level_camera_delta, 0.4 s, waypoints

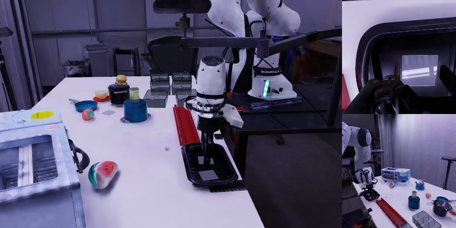R 119 523 863, -2 100 0, 1 0 -100, 61. Camera 534, 0 38 92, 100 0 0

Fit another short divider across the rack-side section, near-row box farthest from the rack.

R500498500500500500474
